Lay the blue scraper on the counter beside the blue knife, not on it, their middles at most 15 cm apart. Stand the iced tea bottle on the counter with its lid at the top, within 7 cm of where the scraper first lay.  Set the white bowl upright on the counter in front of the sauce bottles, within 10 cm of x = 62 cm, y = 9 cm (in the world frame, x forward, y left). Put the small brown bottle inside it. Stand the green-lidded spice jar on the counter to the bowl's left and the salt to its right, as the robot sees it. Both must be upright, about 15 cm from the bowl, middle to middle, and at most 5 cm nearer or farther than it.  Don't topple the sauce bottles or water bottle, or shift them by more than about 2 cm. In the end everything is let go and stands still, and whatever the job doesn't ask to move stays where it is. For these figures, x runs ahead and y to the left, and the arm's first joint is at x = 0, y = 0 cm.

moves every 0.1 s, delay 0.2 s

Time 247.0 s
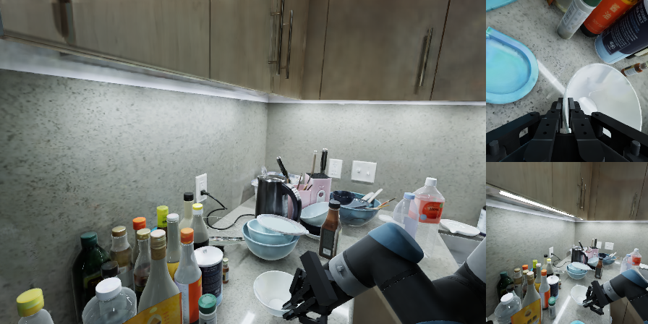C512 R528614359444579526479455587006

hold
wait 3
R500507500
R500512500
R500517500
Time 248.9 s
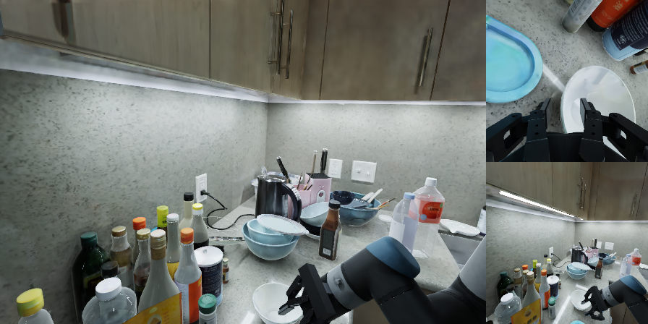C512 R528620359444578526478455587036

R487477497491500507517
R473482500487499510516
R474481500488499510500
R474481501488499510500
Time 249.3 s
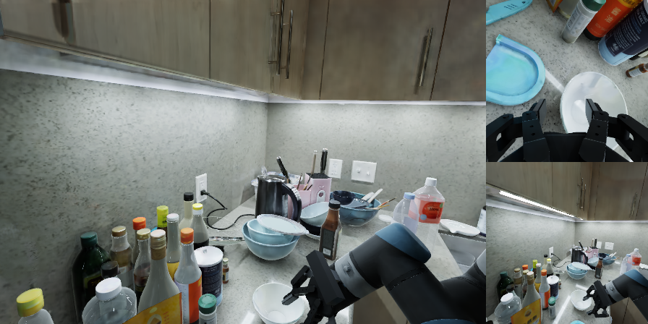C512 R526612356438577519481462591053

R473480501488500509500
R482486501492500506500
R492492500497500503500
R500497500
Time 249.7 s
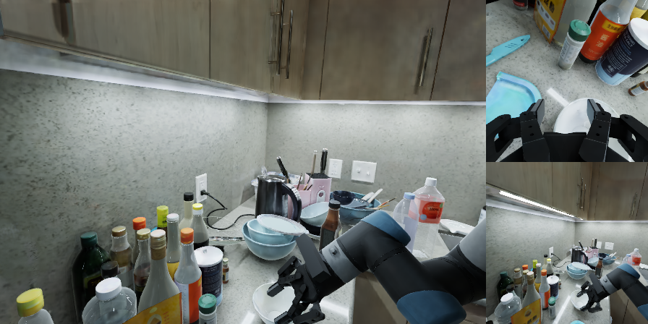C512 R517606357430571507484475595053

hold
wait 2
R483500503495500504500
R448502507483500513500
R418506508472499521500
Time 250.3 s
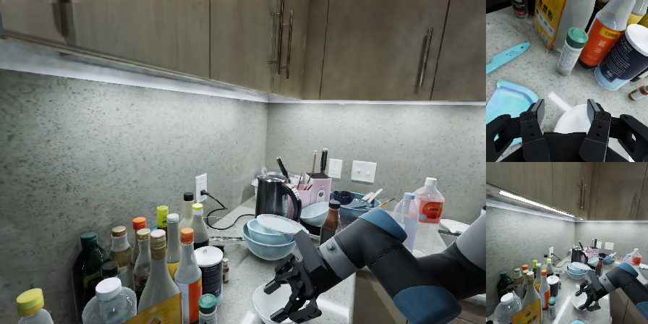C512 R517606357429570507484475595053

R425506503473499519500
R460505500485499510500
R489503499496500502500
R500502500
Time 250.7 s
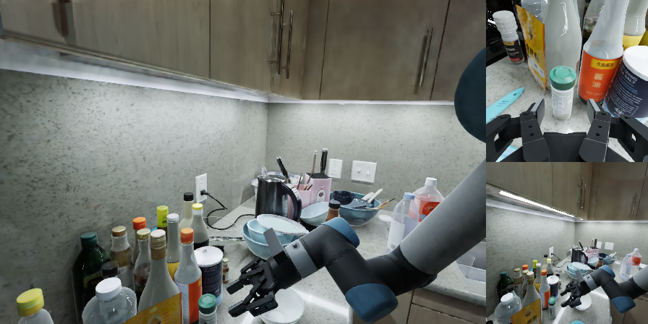C512 R492607359416552488486500599053

R499502499
R499502499
R500502499
hold
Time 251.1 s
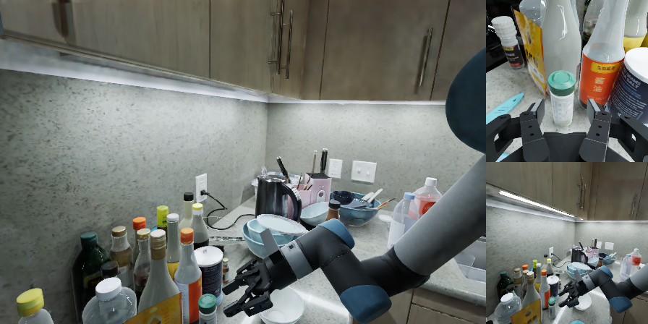C512 R492607359416553488486500599053

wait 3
R495504499
R490507497
R486509496
R486508496
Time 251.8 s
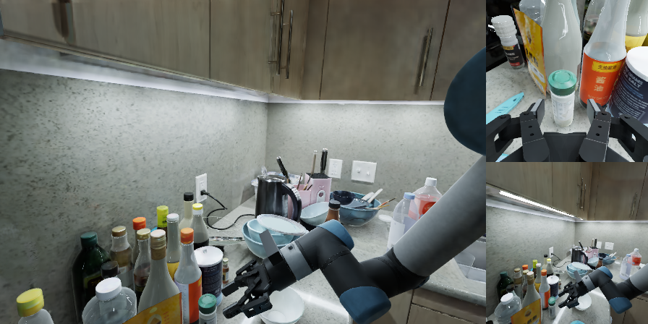C512 R491609358416553488486500599053

R488507498
R488507498
R487508497
R485508496
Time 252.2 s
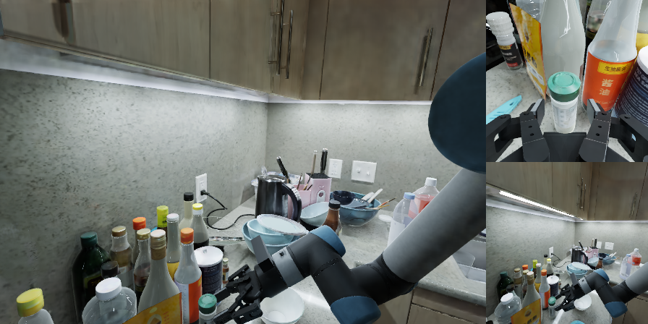C512 R487611357416553488486500599053

R485508497
R488507498
R491505498
R493504499
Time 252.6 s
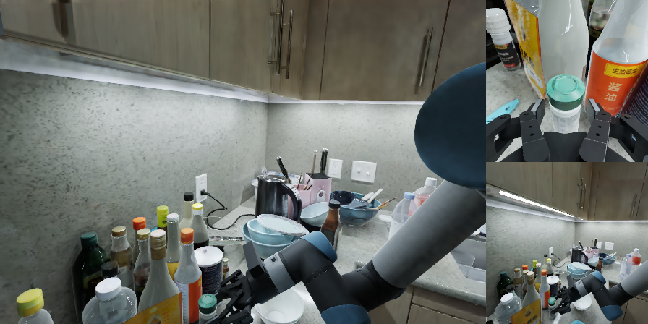C512 R482615356416553488486500599053

R495502500
R498501500
R499499500500500500460
R499499500500500500460
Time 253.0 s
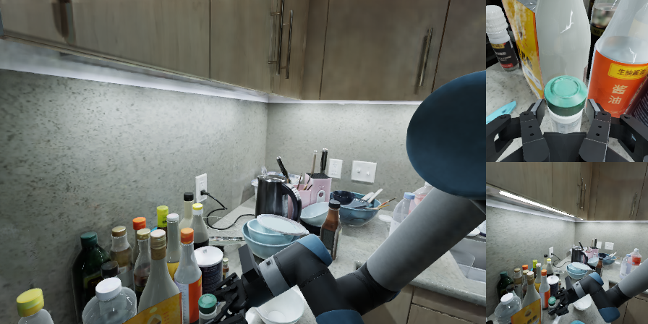C512 R480616356416553488486500599053

R499498501500500500460
R500498500500499500463
R500498500500499500466
R500497500500500500466
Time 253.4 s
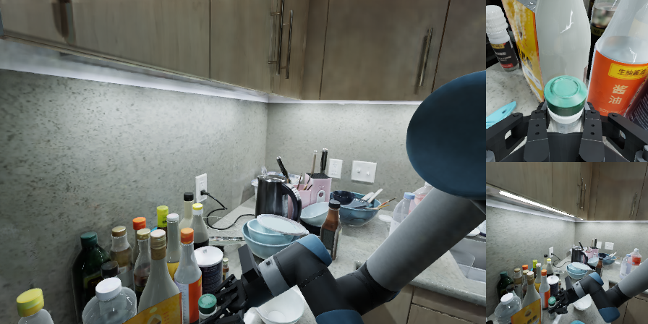C512 R480616356416553488486500599034

R499491501500500501466
R500485501
R517476492
R534470485
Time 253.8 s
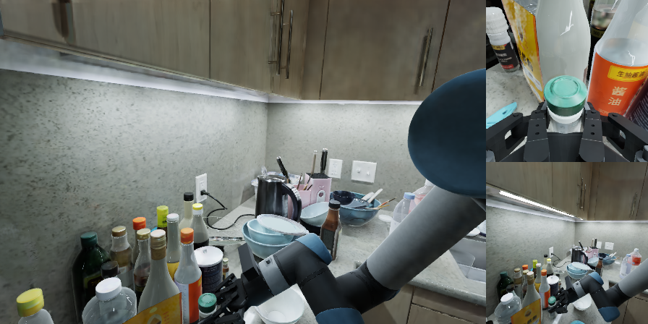C512 R480614356416552488486500599034

R530478487
R513489495
hold
hold
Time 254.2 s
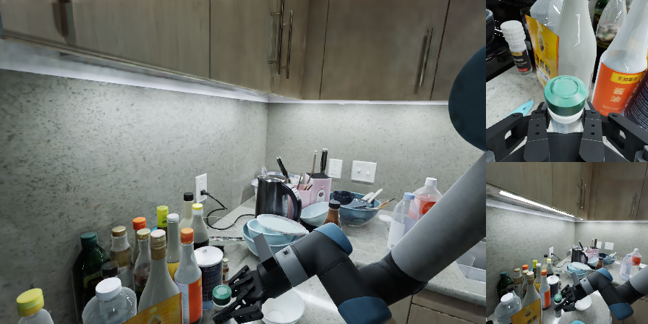C512 R488606352416552488486500599034

hold
R503505499
R505511499
R506516499
R506517499
R506517498
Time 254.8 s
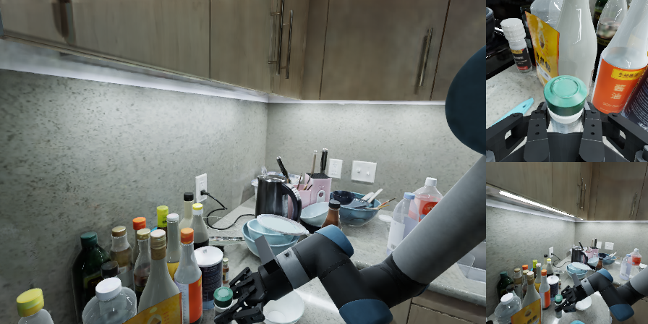C512 R489609352416552488486500599034

R506514498
R504511498
R502509499
R501507499
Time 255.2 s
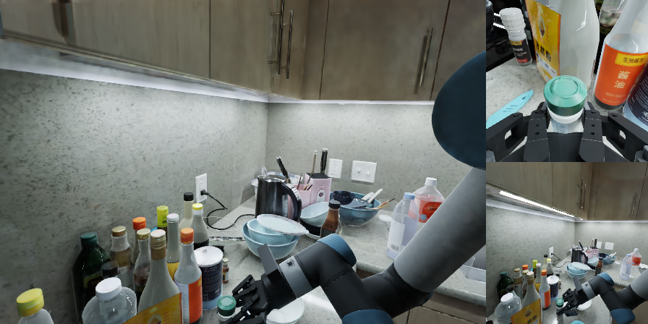C512 R491613352416552488486500599034

R500505499
R500503500500499500528
R500503500500499500528
R500503500500500500528
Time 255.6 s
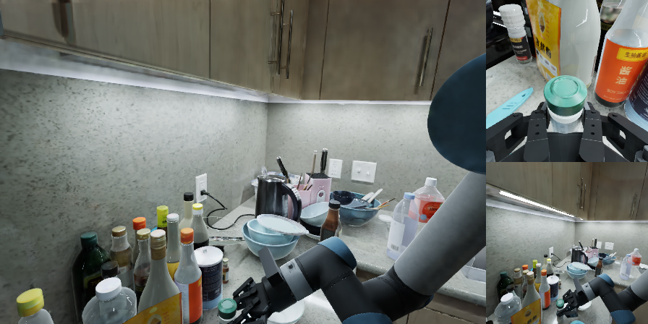C512 R491614351416552488485500599034

R500502500500500500520
R520489503500500499508
R539476505
R538469518500502500523
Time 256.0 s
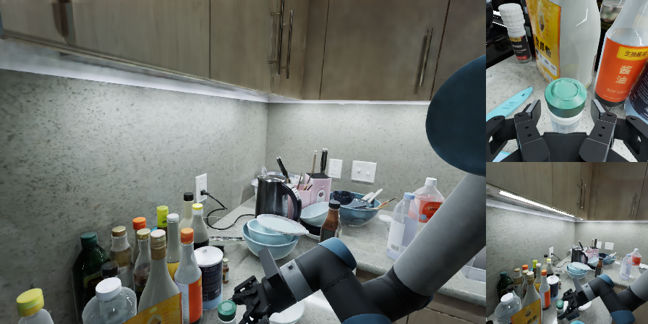C512 R492615351416553487485500599061

R522472528500503501523
R511476536500503500522
R511475536501503500510
R511474537501503500500
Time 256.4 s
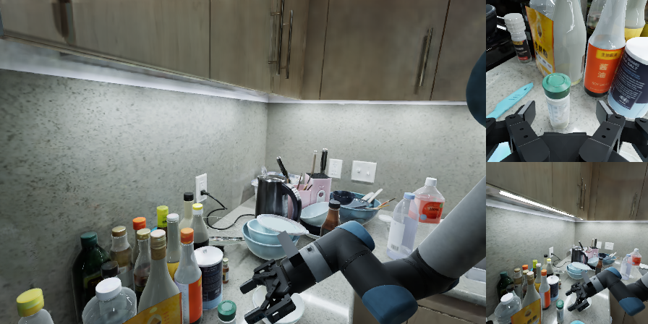C512 R503605360416553489488501599085

R511474537501504500500
R507482524
R503490511
R500497501
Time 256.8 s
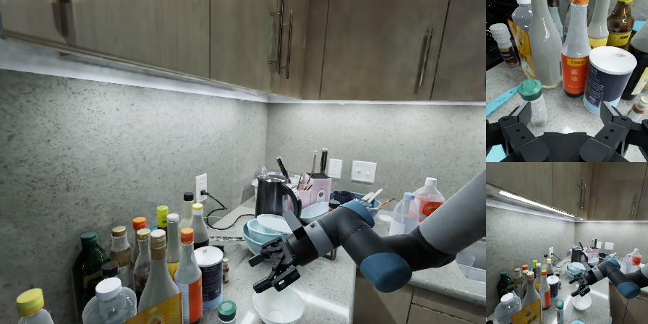C512 R507597372416553493492500600085

R500497501
R500497501
R500497501
R500498501
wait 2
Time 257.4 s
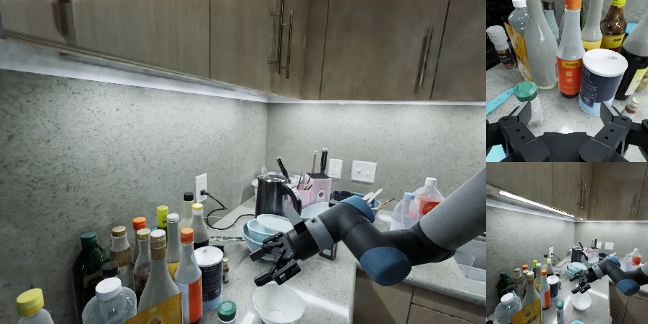C512 R507596372415553493492500600085

R489504512500502500500
R463514536500505499500
R439524554500508499500
R440524547500508499500
R467516522499505500500
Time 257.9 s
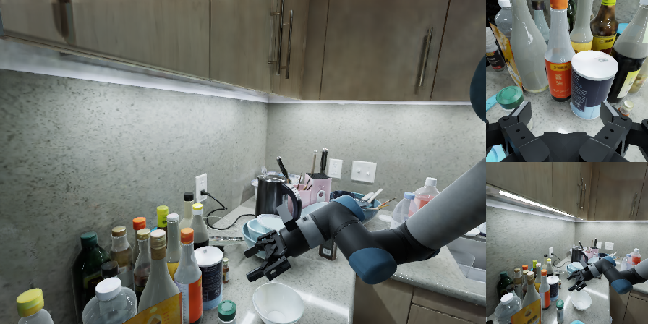C512 R496600383416554498497500600085

R490507504
R500504498
R500504498
R500504499
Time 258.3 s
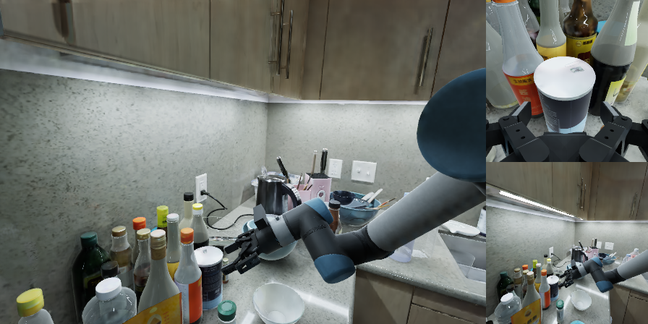C512 R488603389416554501501500600085

R500503499
R500502499
hold
hold
R494504500500498500500
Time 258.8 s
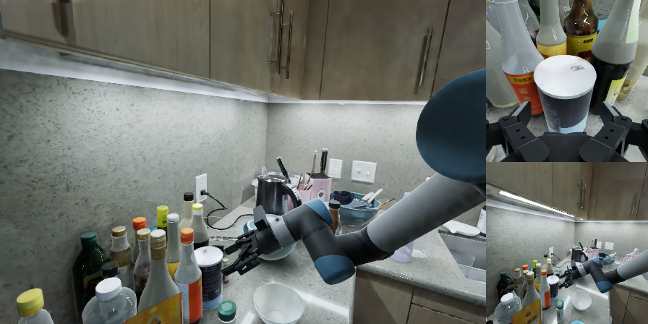C512 R488603389416554501501500600085

R489507500500496500500
R485508501500495500500
R487507500500496500500
R487507500
R486508500
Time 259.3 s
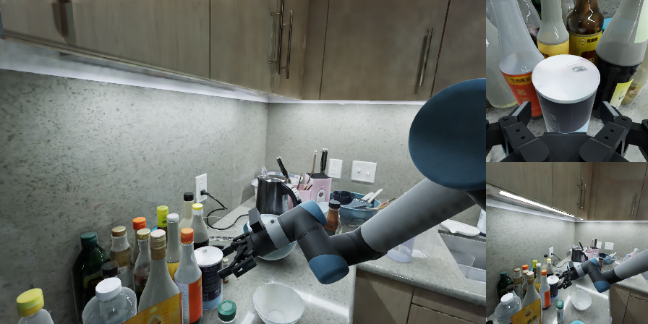C512 R484606389416554497496500600085

R485509500
R485509500
R489506500
R492504501
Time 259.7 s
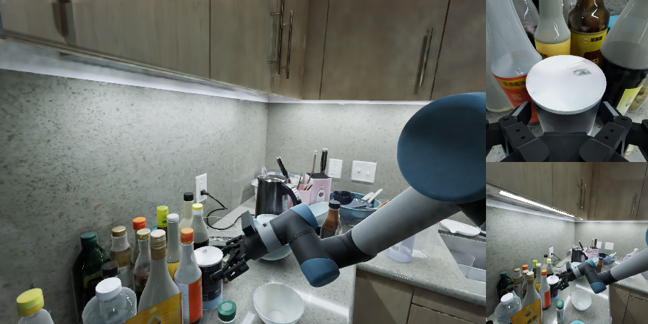C512 R479609388416554496496501600085

R494503501
R496502501
R498500501
R500499501501500500460
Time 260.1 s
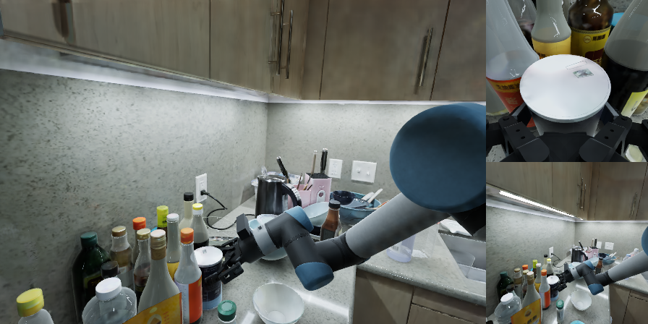C512 R477611388416554496496501600085

R500499501501500500460
R500499501500500500460
R500499500500500500460
R512490500500500500460
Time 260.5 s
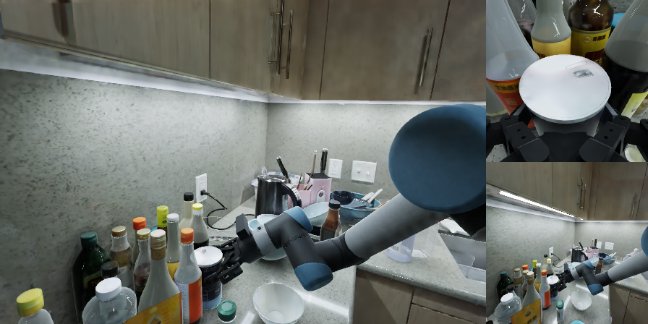C512 R477611388416554496496500600082

R525481499500500500460
R542470502500502500490
R549464505500504501490
R555461507501506501490
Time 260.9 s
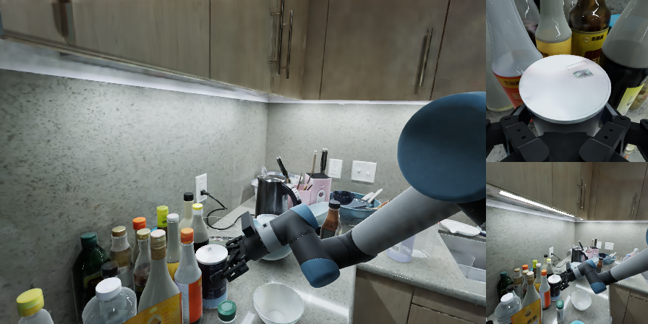C512 R484606388416554496496501600082

R554460507501506501490
R554460506501506500490
R554460507500506500490
R555460506500506501490
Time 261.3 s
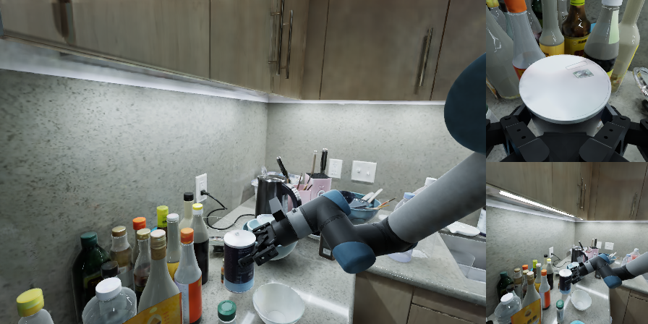C512 R504594390416554503504501600082

R555460507501506501490
R554460506501506501490
R554461506501506500490
R534473504500503501490
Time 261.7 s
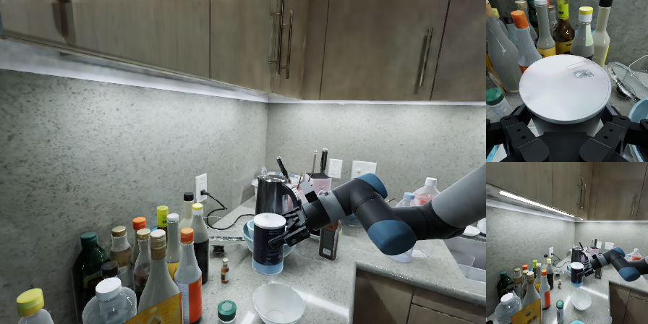C512 R523582392416554509511500599082

R515486502
R500495500
R500496500
R500496500
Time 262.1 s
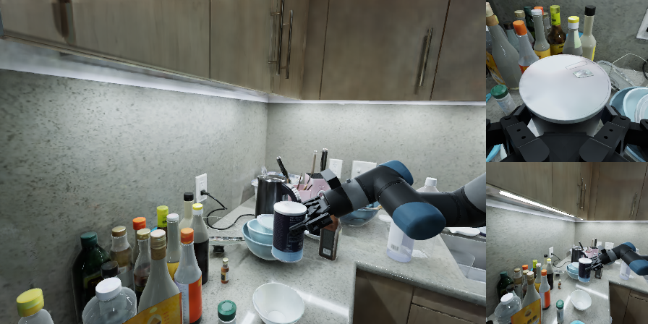C512 R532576393416554511514501599082

R500496500
R500497500
R500498500
hold
R515518503
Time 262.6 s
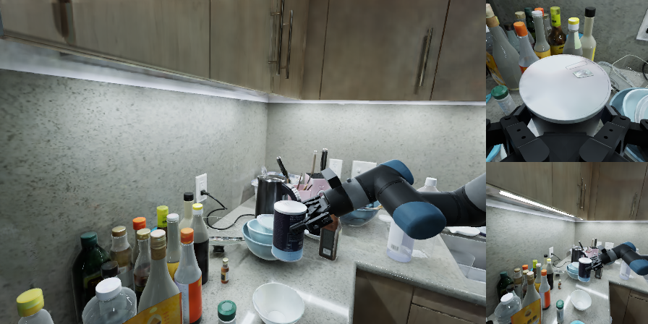C512 R532575393416553511514501599082

R548559505500500499490
R577594502
R572588497
R538548496
R510515498
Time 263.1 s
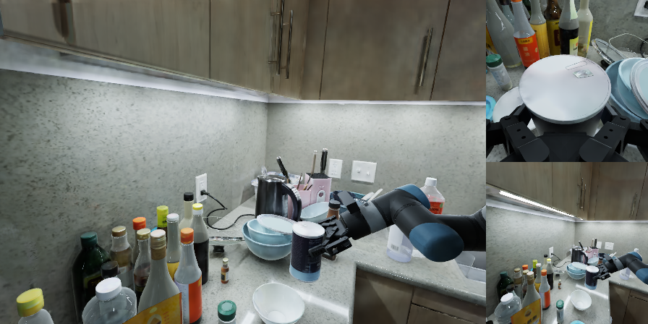C512 R553600394417554512514500599082

R499502499
R500502499
R500502499
R500502499
R499502499
R499502499
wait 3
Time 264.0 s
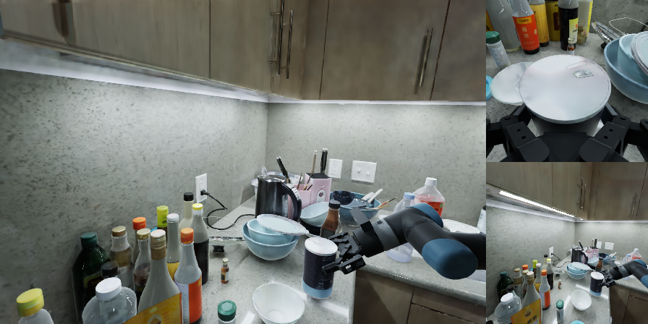C512 R556603393417554511514501599082

hold
R500506500
R500512500
R500517500
R500514500
R500509501
R500505501
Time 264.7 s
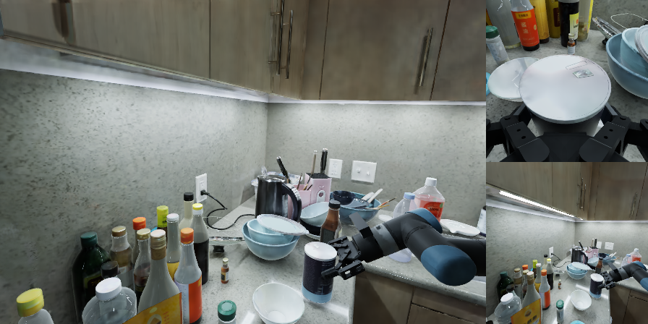C512 R556608393417554511514501599082

R500503501
R500502501
R500501501501500501514
hold
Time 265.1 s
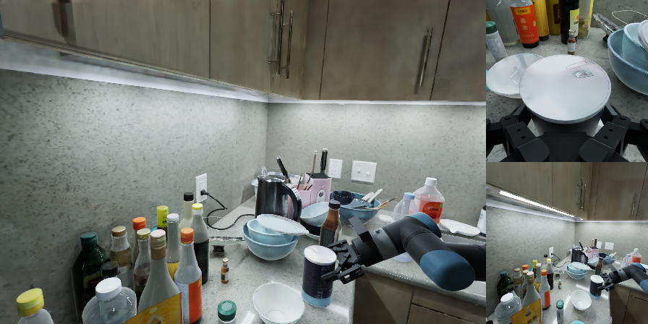C512 R556610393417554511514501599082

hold
hold
R513492500
R526484498
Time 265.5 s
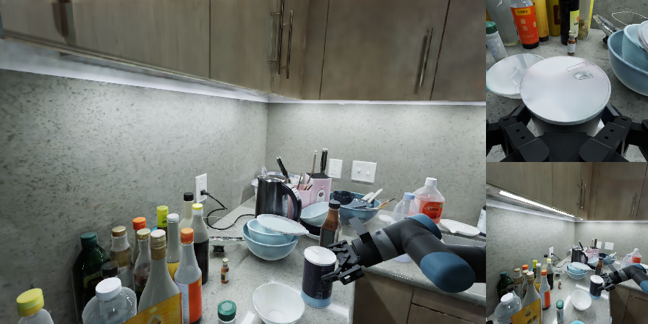C512 R555610393416553512514500599085

R535477496
R535476495
R509472501500495495500
R483467507500490490500
